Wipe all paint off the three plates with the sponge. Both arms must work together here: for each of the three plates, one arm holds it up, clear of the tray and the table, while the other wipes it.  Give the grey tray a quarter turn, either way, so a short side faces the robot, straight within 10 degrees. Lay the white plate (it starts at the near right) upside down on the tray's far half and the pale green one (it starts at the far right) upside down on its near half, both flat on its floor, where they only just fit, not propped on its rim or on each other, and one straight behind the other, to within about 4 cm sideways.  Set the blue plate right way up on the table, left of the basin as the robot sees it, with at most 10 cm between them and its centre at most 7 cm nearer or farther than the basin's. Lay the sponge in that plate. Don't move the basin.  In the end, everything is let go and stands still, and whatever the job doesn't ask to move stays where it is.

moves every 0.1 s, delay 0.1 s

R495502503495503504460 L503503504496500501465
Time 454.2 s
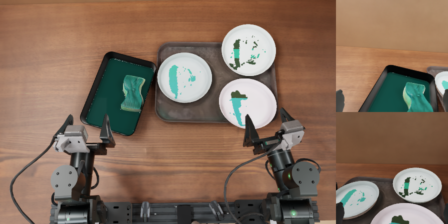C573 R559680307479505598598508520095 L444680305501509600599490500095

R490505506490505507460 L507507508491501501465
R484505512481512514460 L510509514486501502483
R485497518477520519472 L510501517485500503500
R487494522474526523484 L512498521483499504500
R490495524474530525500 L513500524482499504500
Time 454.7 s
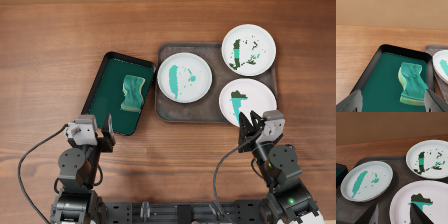C573 R548688310478532592597521515030 L449689309505532595600491497060

R487495524475531527500 L513502526481499504500
R481494524476530529500 L513504526479498503500
R476494524476528530500 L515503527479499503500
R471495524476527531500 L517502529480499502500
R465496523476525531500 L518503529481499502500
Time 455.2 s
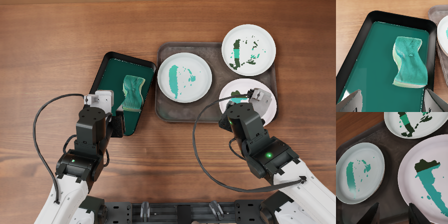C573 R541693317496569572587538469028 L456697317504566575600498496060

R462499522474523532500 L519503530482500502500
R461502521474522531500 L518505529483500501500
R462504522474522530500 L518507528483500501500
R468517519479518525500 L516509524487500500500
R473529516484514521500 L515510520491500499500
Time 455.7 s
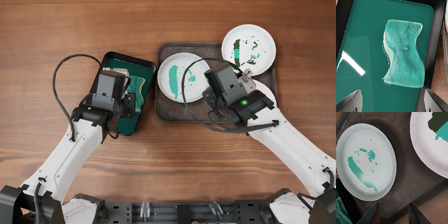C573 R528697325488589543560541432028 L461704326501587549600502495060

R482539510490509514500 L512510514495500499500
R488543508495505509500 L511510511497500498500
R495537502497503504500 L509507509
R501532497496502501500 L508504509
R502517498497502500500 L507499509502500497500
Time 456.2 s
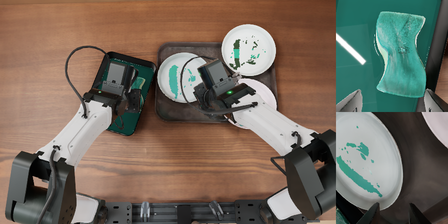C573 R522712329479591536548542423028 L463710329499592540600503495060

R502508499 L506498507
R502505500 L506497506
R502505500 L505497506
R502505500 L505496506
R502504500 L505496506
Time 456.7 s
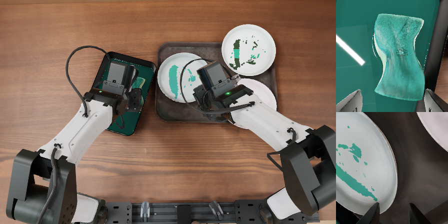C573 R522715329479591535547541422028 L464711329500592540600502495060

R502502500 L505496506
L504496505
L503497504
L502498502
hold
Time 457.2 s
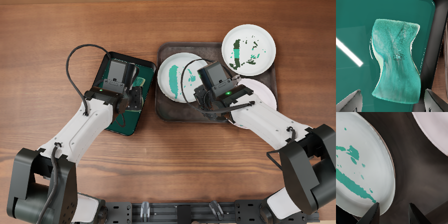C573 R522715329479591535547540421028 L465710330501591541600501495060

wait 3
R499508503501500501500 L502510507
R498515507 L504520514501499501500
R498521506 L503528515
R498520505499499500500 L501527511
R498515504 L499522509
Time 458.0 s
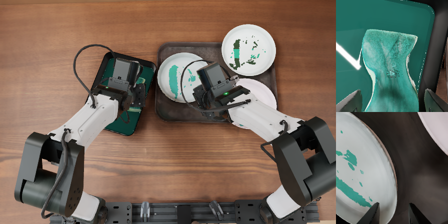C573 R521720331478591536546542422028 L467716335502591542600500495060

R499508502 L498512506
R499506502 L497510504
R498506503 L497509505
R498507503 L496511505
R498505503 L496512503
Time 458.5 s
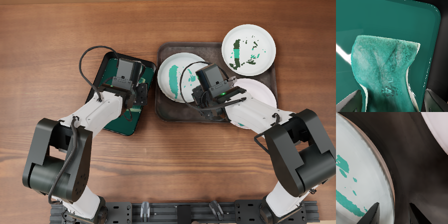C573 R521725332478591535545542421028 L468721338502590543600500495060

R498504503 L495512502
R497503504 L495511502
R497503504 L495512502
R497502504 L495511500
R497500504 L495509499
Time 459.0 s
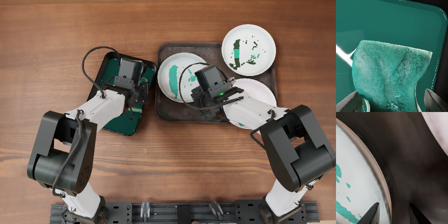C573 R521727333478591535545541421028 L468725340502590543600500495060

R498500503 L495506497
R498500502 L495505497
R498500502 L495505497
R498500502 L495505497
R498500502 L495505497
R499500502 L496504497
L497503498
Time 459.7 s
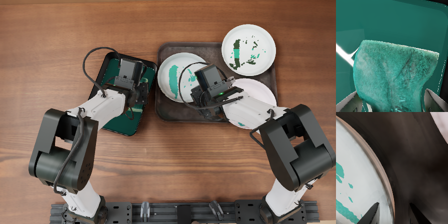C573 R520727333478591535545542421028 L468726340501590543600501496060

L497502498
L497502498
L498501498
L499501498
L499501498
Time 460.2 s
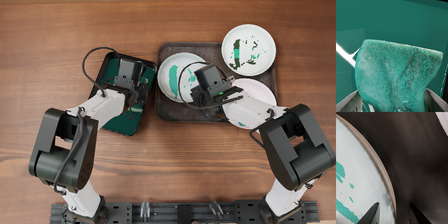C573 R520727334478591536546542422028 L467726340501591542600501495060

L499501498
L499501498
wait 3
R500500500501500500472 L500499500500500500460
R500500500501500500472 L500499500500500500460
R500498500501500501492 L500499500500500500460
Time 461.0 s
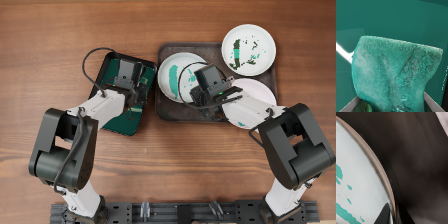C573 R520728334478591535546542422006 L467727340501591542600501495046

R501499498 L500499500500500500460
R501499498 L500499500500500500460
R501499498
R501499498
R501499498
R501499498 L499490502503500499490
R501499498 L498482504505500498490
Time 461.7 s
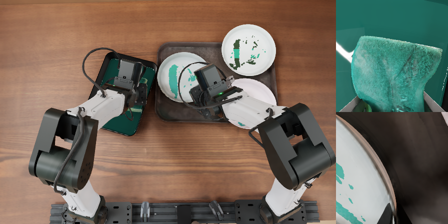C573 R520728334477590536546543422004 L467727340501591542600501495046

R502492498 L496463505508502498490
R503486498 L497446508511504497490
R504473499 L502430506507510498490
R504462502 L506423504503516499490
R499453505504496501497 L516421505502523499490
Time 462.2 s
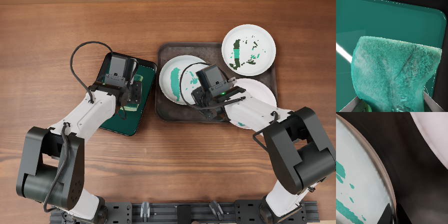C573 R522725330479592532547538420004 L464714337503591541600501491046

R491448510506492503497 L523422505503529499490
R480451508508479505497 L533441497504535498490
R474457502508468505497 L541458491506540497490
R471465494507459505497 L547471482505544497490
R468468490507453505497 L553475478505546497490
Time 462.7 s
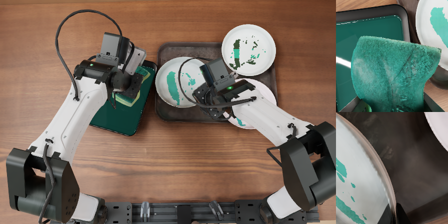C573 R521715326474593525562536430004 L471695334516593532590500457045

R467469491508454507497 L552479482507542496490
R467469493509455507497 L548483485507538495490
R472473497508465507497 L538492490506527495490
R475477500507473506497 L531500495506519496490
R480483502506483505497 L524503499504511496490
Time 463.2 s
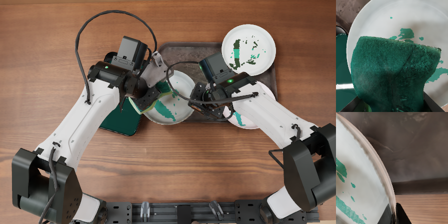C573 R515709320462592509586539467004 L486694327530592523563499422045

R483488504505489504497 L517508496501507498490
R486490505503494504497 L513506497500504498490
R487490506503496503497 L511505497500503498490
R488490506503497503497 L510503498500503498490
R488490506502497503497 L510502497500503498490
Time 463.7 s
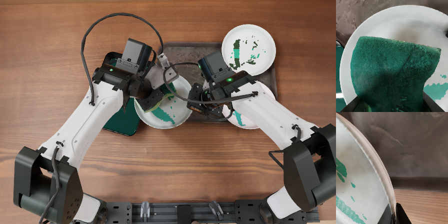C573 R513707319459591508588541477004 L489695327532591524559501419045

R490493505502498503497 L510501498500503498490
R494496503 L510501498500503498490
R497500501 L508501498
R498500502 L505501499
L503501499
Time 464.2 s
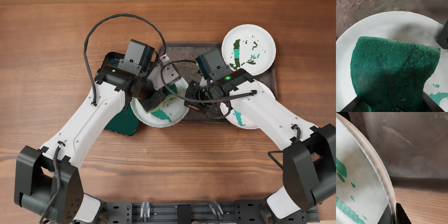C573 R511705320457590508588544479004 L491695327534591524557500418045

hold
hold
hold
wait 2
L500508502
L500518503500500499490
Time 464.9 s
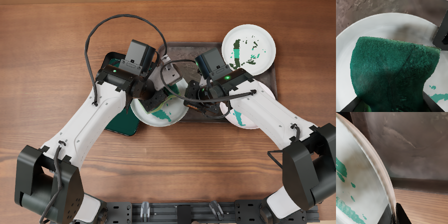C573 R510705321457590508587544480004 L491696327535591524557500418045

L500526502500500498490
L499528501
L498519500
L498510500
L493508507498496498490
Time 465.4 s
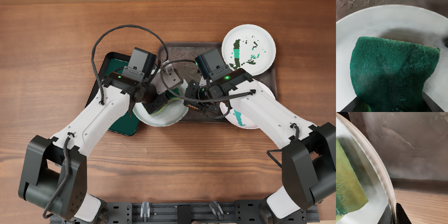C573 R511706321457590508588544479004 L493704328537590525556500417045

R500497500 L488509514496492497490
R499497499 L480509514495489498490
R498496498 L472506514496486499490
R497495498 L476504504499484502490
R498495499 L482504492500483504490
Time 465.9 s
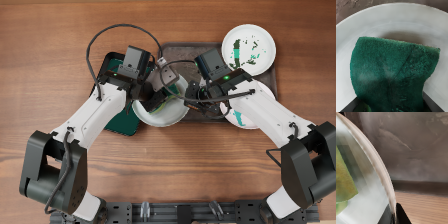C573 R511707321459591509588542479004 L491706330541588524560494420045

R498495498 L494503481500482506490
R498495500 L502502476500482507490
R499495502 L512503481498482505490
R499495503 L516503486497482502490
R498495502 L510504500497481501490
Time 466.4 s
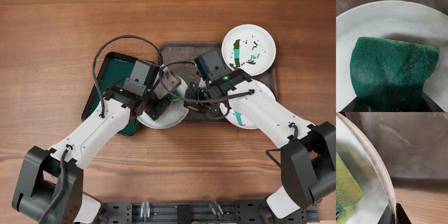C573 R511707320459591507589542480004 L493705325532589533572500430045

R498495501 L503504509497482501490
R498496500 L492504518497482501490
R499496499 L484503524498483501490
R498496498 L470504522497483500490
R498497497 L458504521497483499490
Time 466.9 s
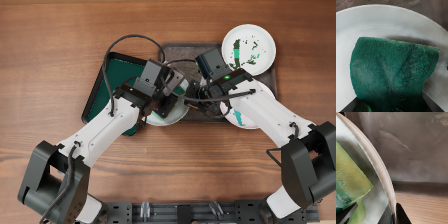C573 R511707322458590509588543478004 L495705327529589535581496442045

R498497496 L457506512497482500490
R499497496 L459507503497482502490
R499497497 L475506490498483504490
R500498499 L485504483499482506490
L500505483499481508490
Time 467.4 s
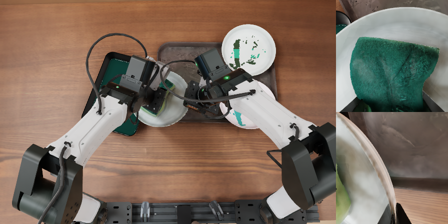C573 R510706320457590507587544479004 L488704329528588538589491455045

R502501503 L514506483499481508490
R501502504 L520506489497481505490
R500500503 L520504497497481502490
R499500503 L508503510498481501490
L500503515498482501490
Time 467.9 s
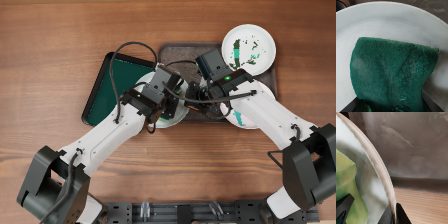C573 R511706321458590508588543480004 L495704326514589543596498471045

L488503514498483501490
R498501498 L481503512499484501490
R498501498 L476503510499486501490
R499501498 L476503509499487502490
R499501498 L475503507500488503490
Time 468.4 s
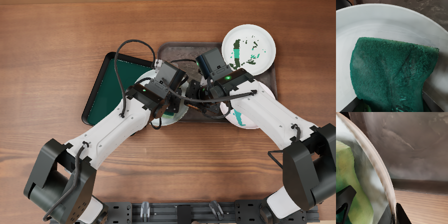C573 R511705321457590509587544478004 L495704328512590542598495483045

L473503505500489503490
L472503503500489503490
L470504501500490503490
L471505500500490504490
R502501501 L471506499499490504490
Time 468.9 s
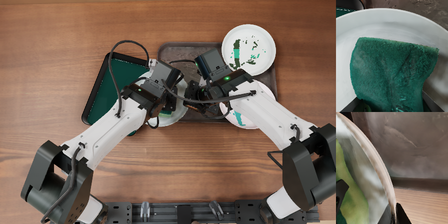C573 R510705321456589508587545479004 L492704329512590543599493488045

R503502502 L473506499499491504490
R504501502 L475506500499492504490
R504502503 L476506501499492505490
R503501502 L477506501499493505490
R502501502 L477505501499493505490
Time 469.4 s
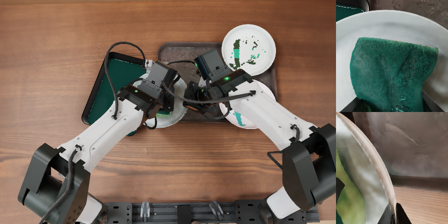C573 R510705320456589507587545480004 L491704328512589543599491490045

R502501502 L500500500500500500490
R502501502
R502501502
R501501502 L496500501
R501501502 L496500501
R501501502 L496500501
R501501502 L496500501
R501501502 L497500500
R501501501 L498500500
R501501501
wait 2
L499499500500499500526
L499498500500499500526
L499498500500500500521
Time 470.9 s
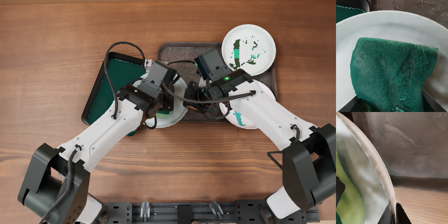C573 R510705321456589508587545481004 L491704329512589543599491490058

R502504498 L499498501
R502505497 L499487500
R502505497 L499476499
R502505497 L497459499500500498500
R502505497 L497441504502500495500
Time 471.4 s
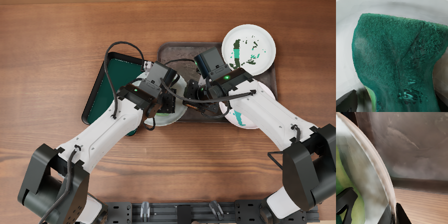C573 R510704321456589509587545481004 L489704325509592537599494491069

R502505496 L486444509498501488500
R502505496 L475458511493502482500
R502505496 L464481508485504478500
R502504497 L463492504481507475500
R501503498 L469497505481510474500
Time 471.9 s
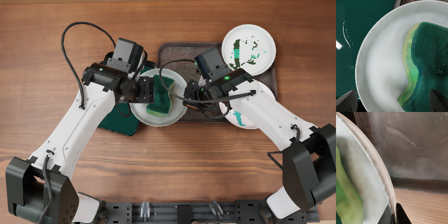C573 R510705321456590509587545481004 L474693325518596521598481499069

R501502499 L475500506483511474500
R501502499 L487495509491511478500
L495492512498509483500
L502489511503507489500
L504490510505505493500
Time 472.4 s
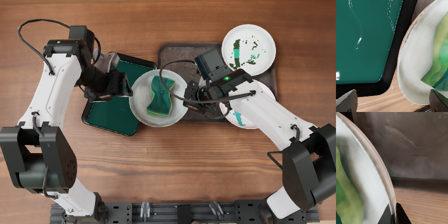C573 R510705321457590509588544480004 L462696324541591495591459502069

L504491508505503495500
L503492508504501496500
L502492508503500497500
L501493507503500497500
L501494506503500498500
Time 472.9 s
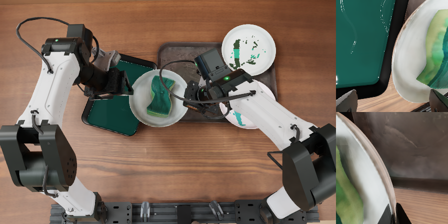C573 R510705321457590509588544480004 L463695325545589496589455498069

L501497504
L501498502
hold
hold
hold
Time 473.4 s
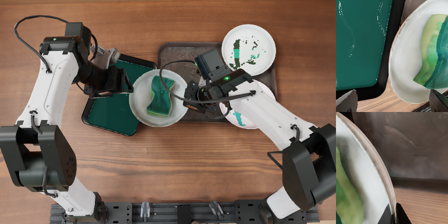C573 R510705321457590509587544480004 L463694326546589497589454497069

L503511501500500499460
L506520501500500498460
L508526499498500497481
L507523492495500498500
L508519492496500499500
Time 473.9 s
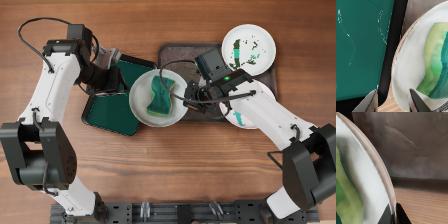C573 R510705321456590508587544480004 L464698328548588499588452496030

L509517494
L509517494
L510516492497500500500
L511516492496500499500
L510516492496500499500
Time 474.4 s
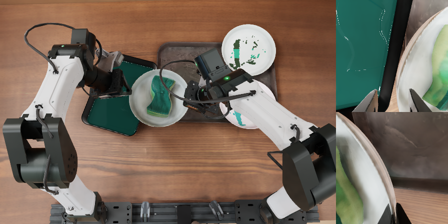C573 R510705321456590508587544480004 L465702328548588500588452496030

L510515492496500500500
L510515492496500500500
L509512492496500500500
L507511492496500500500
L506509492497500500500
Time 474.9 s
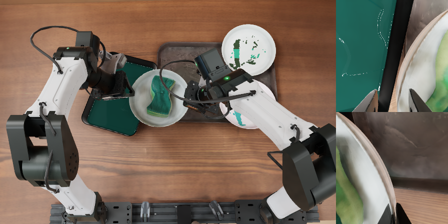C573 R510705321456590508587544480004 L467705328549587500587451496030

L506508492
L506508492497500500500
L506507493497500500500
L505505495
L503503497
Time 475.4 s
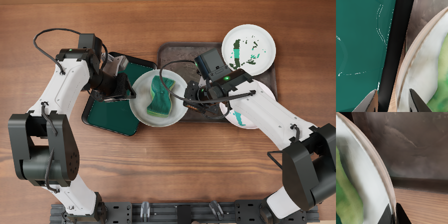C573 R510705321457590508587544480004 L468706327549587498587451497030

L501502498
hold
hold
hold
L500500500500500500470
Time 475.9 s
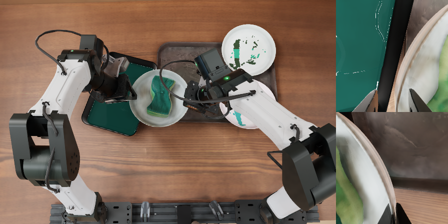C573 R510705321457590508587544480004 L468707326549587497587451498030

L500500500500500500470
L500500500500500500490
L498500501
L498500501
L498500500
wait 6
R500499500500500500533
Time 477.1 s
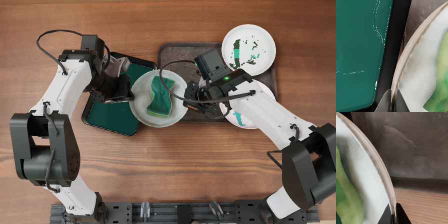C573 R510706320457590508588544480004 L469707326549587497587451497004

R500499500500500500533
R500499501500500499520
L501498501
L501498501
R500499502 L501498501
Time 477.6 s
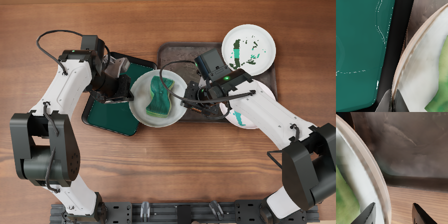C573 R510706320456590507587544480035 L469707326548588497588452497003

R500499502 L501499501
R500499502 L501498501
R499499502 L501498501
R499499502
R502491501
R504484499
R514476498501503500500
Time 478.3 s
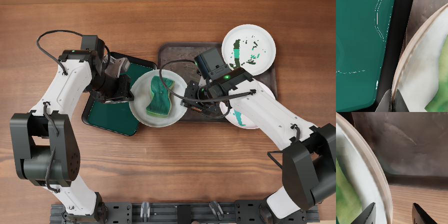C573 R510704320457590506588543479035 L469707326548587497587452497003

R525470499502506500500
R543474496502513500500 L493499500500497500497
R554482494502518500500 L486498499500494500497
R566496486499522498500 L467497496500485501497
R570507480495524497500 L451496491500477501497
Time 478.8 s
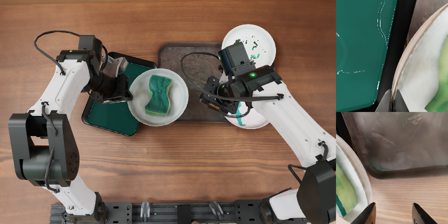C573 R525696319459590512584543466035 L466707326549587498587451501003

R570510479495524496500 L435492488500468502497
R569509479495524496500 L427488488501464503497
R568509479496524496500 L423488487500461503497
R568510479496524497500 L422491485499461504497
R562514480496521497500 L422496484498462504497
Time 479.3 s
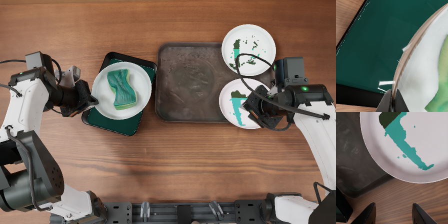C573 R555698313468593519567536435035 L439705322545587519578451540003

R557518480496518497500 L423499483498464504497
R538526483497510497500 L425504481498467503497
R522532486498505498500 L426508479498469503497
R508530490 L431513479498471502497
R502527490 L434519480497473502497
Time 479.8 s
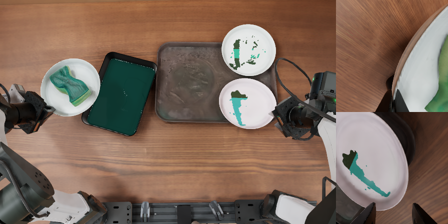C573 R574705310476594524551533420035 L407705316530588538550452572003

R499519491497499500500 L453530485497480501497
R498513491 L468537489497486501497
R499509492 L487542491496493500497
R499509492 L498546490495496498497
R499509492 L501539491495498499497
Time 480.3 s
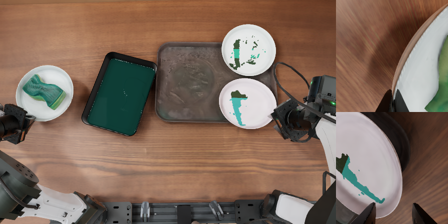C573 R574709309476594523551532420035 L391717313520588544534452581003

R499509492 L500531491496498500497
R499506494 L499521492497498501497
R500503497 L499515492497498501497
L499511492497498500497
L499509492497498501497
